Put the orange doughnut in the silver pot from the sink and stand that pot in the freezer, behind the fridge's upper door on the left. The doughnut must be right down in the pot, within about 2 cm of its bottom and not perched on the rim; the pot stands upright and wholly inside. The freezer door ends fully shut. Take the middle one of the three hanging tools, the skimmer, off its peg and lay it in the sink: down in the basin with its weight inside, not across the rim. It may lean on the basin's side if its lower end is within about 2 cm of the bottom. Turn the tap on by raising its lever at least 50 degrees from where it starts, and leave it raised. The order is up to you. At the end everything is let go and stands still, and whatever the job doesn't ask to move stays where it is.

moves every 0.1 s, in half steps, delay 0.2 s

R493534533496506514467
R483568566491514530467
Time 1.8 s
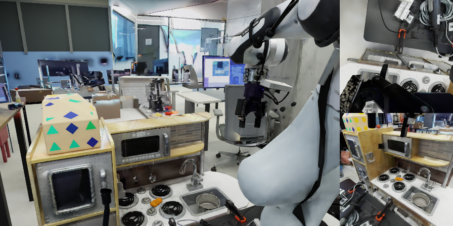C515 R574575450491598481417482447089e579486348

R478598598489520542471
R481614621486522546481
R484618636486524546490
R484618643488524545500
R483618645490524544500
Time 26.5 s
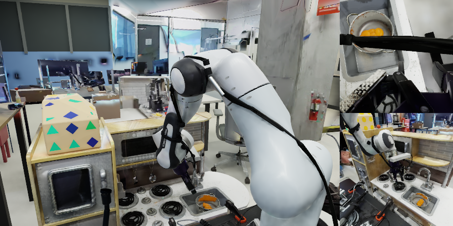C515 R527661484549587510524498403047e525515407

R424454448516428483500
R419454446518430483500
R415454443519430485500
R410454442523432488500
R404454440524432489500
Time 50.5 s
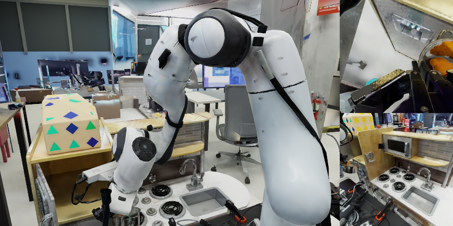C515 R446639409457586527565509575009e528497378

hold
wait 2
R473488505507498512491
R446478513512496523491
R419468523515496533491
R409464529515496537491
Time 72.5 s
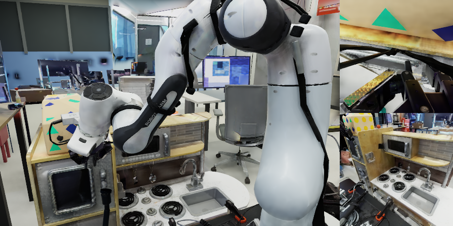C515 R429601434471583547585501552028e543489373

R506494508
R504494507
R504494507
R504494507
R503494505
R503496505
R503496505
R501496506
R501496506
R501496506
R501496506
R501496506
R547486500495520496518
R594478493486540491518
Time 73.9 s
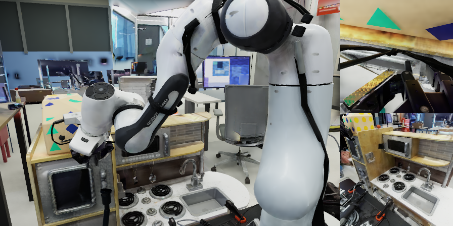C515 R430600434471583547585501552028e544489373

R500500500500500500514
R500500500500500500505
R470510491503490501500
R467514488501490502500
R465514489499492503500
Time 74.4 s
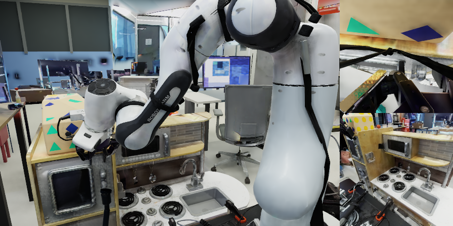C515 R435599436475584548589500546046e546488371

R465512489499494503500
R465512489499494503500
R474512482496496502500
R484510475496498502500
R521504468488514499500
R561496461482530496500
R605488455476548493500
R636480445470558491500
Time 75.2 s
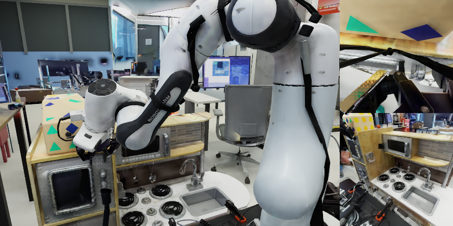C515 R437599437477585547591501542046e548488369

R654478440469562494500
R662478443468564495500
R655504467472564499500
R643530491476564502500
R601572523487554500500
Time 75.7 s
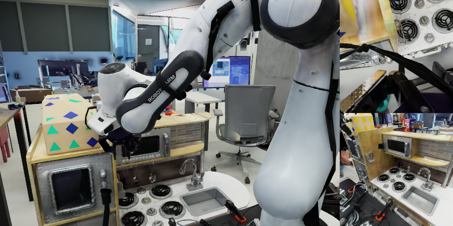C515 R464593435498593537600501502046e558485361

R564604547496544500500
R527626563502534499500
R501638574506526499500
R487646582506524499500
R479646588506522499500
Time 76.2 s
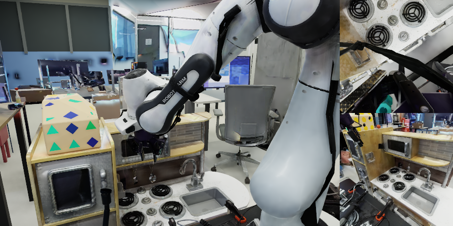C515 R483606448508593535597501475046e559486365

R472642597508520498500
R468642601511518499500
R462638607516514496500
R458636611522508495500
R450630618529498491500
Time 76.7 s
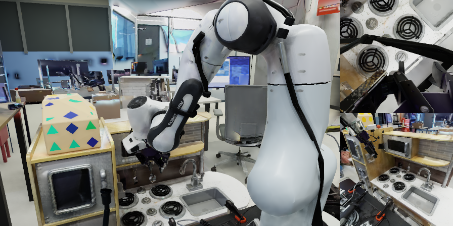C515 R487627467516590540593500464046e545493385

R442624620537490489500
R432616623546480489500
R424608625552472488500
R419596623558464489500
R417586620561458490500
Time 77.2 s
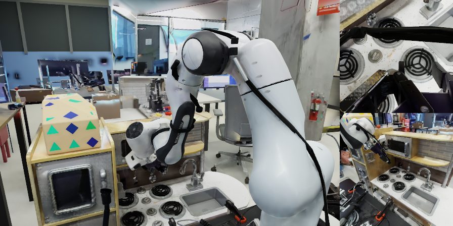C515 R486643493520576562595499470046e530508401

R414574614565456495500
R413566608565454499500
R407564602565452503500
R407564598563450507500
R406564596563448512500
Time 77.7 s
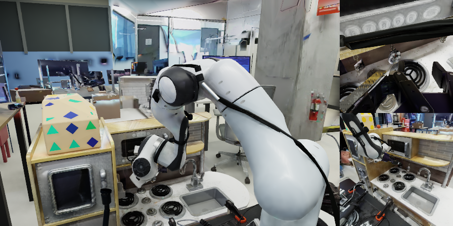C515 R481651518505543590600498496046e516527409

R407568593560446515500
R417562556542460514500
R427558521522472511500
R434546495507482510500
R437530484500486509500
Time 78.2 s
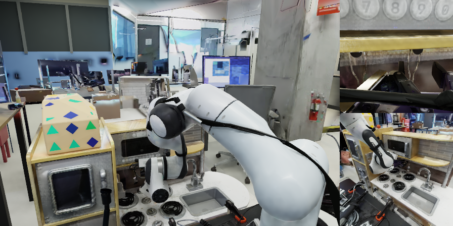C515 R476657536482510598598497518046e510547414

R444522480498490510500
R451524476498490508500
R460528476497492506500
R473526478497494504500
R487516489
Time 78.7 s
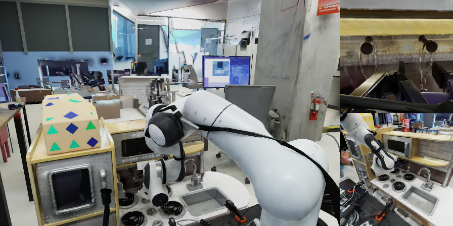C515 R470658535477508597597500523046e508552414

R496506497
R505496504
R506492506
R506494503
R505496502
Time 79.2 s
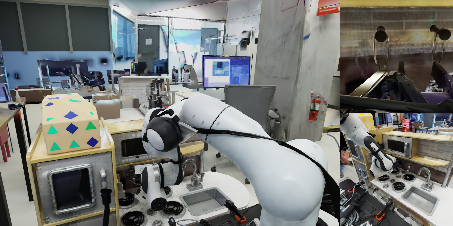C515 R467661533475509597597501525046e507555413

R504496500
R504498500
R504498500
R504498500
R502498499
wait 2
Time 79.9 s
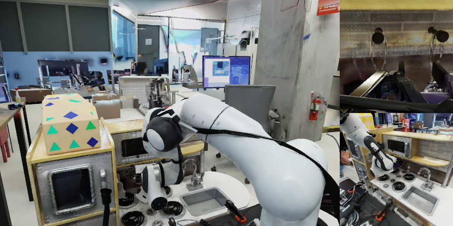C515 R468661534476509597597501524046e507554414

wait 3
R516496505500502500500
R533496512500504500500
R547494520499506498500
R554494525499506498500
R538494529
R521494530e498510501
R504496532e495518498
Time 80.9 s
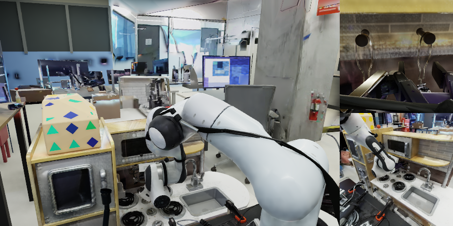C515 R475660538479508597598500521046e509554415

R488498533
R480504535
R479510536
R484516529
R489520522
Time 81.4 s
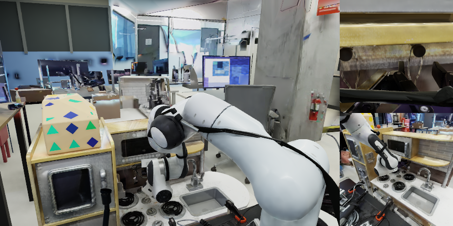C515 R475657543479508597598500521046e510554416

R492522515
R495522512
R494516510
R495508507
R497502504
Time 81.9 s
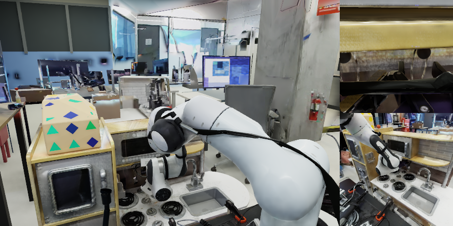C515 R474659545478509597598500522046e510557417

hold
R499496498
R500496496
R500496496
R500496496
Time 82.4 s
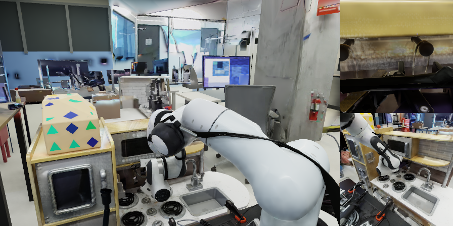C515 R474660546479509597598501521046e510559417

R500498496
R503498496
R503498496
R503498496
R503500496
R505500497500502500460
R509498500500502500460
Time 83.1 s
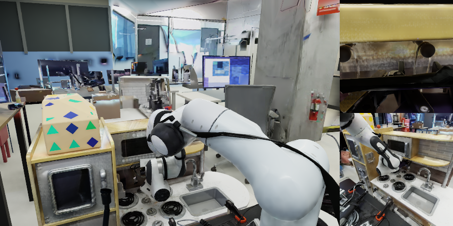C515 R473659546479509597598500521046e510559417

R509498500500502500460
R506496499500500500468
R504496498500500500476
R504496498500500500477
R504488498500500500477
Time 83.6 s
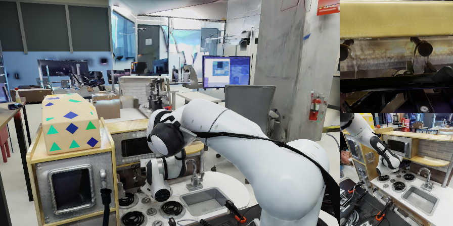C515 R474660546479509597598500521024e510559417

R502478499
R502470499
R501464497
R501468497e492474489
R502478495e492478489
R501486493
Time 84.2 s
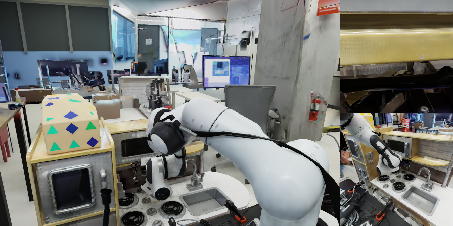C515 R474657547479509597598499521024e510558417

R501492493
R502494495
R503492496
R502492499
R499492498
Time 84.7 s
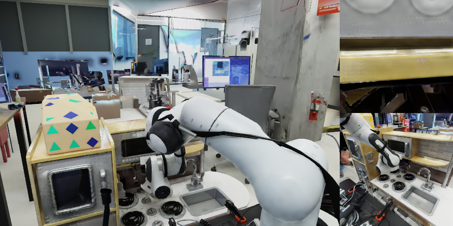C515 R474656546479509597598498521024e509556415

R499496498
hold
hold
hold
hold
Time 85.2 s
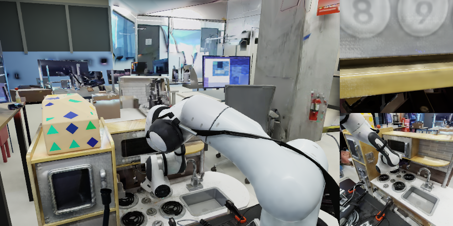C515 R475655546480509597598500520024e509555415

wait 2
R502500492
R506500481
R507500471
R509496466
R514492463
R514490463
R520488448
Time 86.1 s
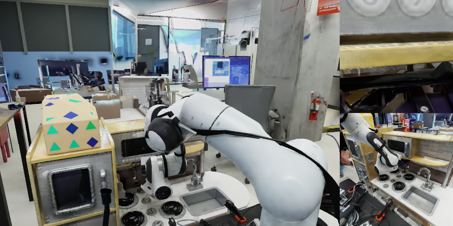C515 R476656542480511597598500520024e508553413

R527486436e477462462
R552490415492512498490e484434458
R576492400479526495490
R599492392464542497490
R613492389454550495490
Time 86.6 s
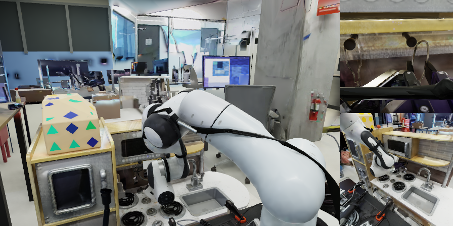C515 R482658530484515598599501516024e506546409

R619488391448554496490
R622488394445554500490
R620492406445554502490
R619498421445554507490
R616502442447554510490
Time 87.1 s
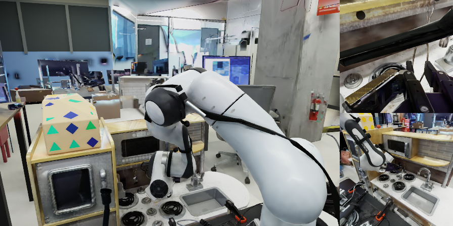C515 R502660510515546588598502482024e510530405

R613506457447554515490
R609510475450554520490
R604512487451552524490
R598516500454552529490
R593518504455552531490
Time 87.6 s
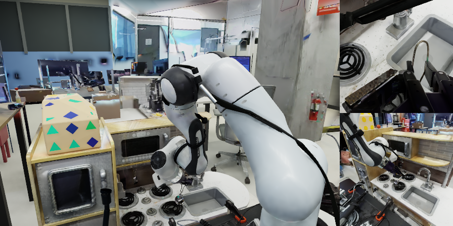C515 R523663500536574557584501446024e523520409

R589522509458550536490
R588524512460550540490
R583534519466552543490
R579544528471554543490
R572566541474556541490
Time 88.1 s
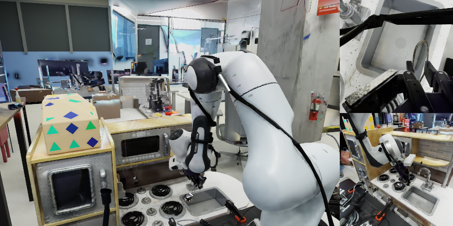C515 R540667500531592523557501418024e543518420

R565592549478558539490
R554626562481562537490
R545650571485564535490
R531662570489556531490
R523664567492548527490
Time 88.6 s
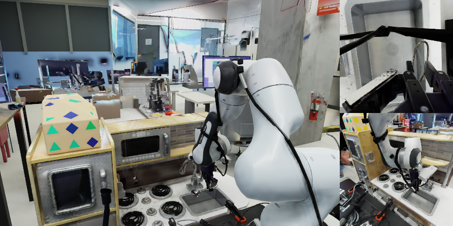C515 R554678507512599505519502402024e563528430

R510650552494530519490
R499634541495518512490e513640536
R495620532497510506490e498626526
R490612528497506504490
R494584523
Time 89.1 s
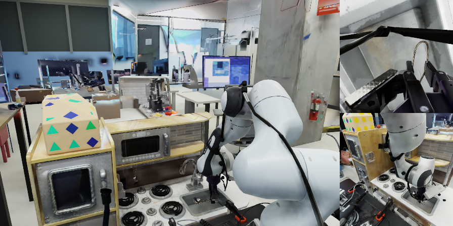C515 R557701513501600501499501400024e571549438

R497560520
R501538515
R505524513
R505520509
R506520506
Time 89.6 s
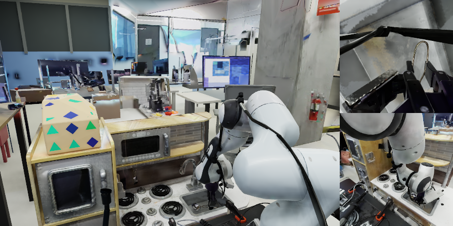C515 R556709515501600501498501400024e570558440

R504520503
R504516500
R503510501
hold
hold
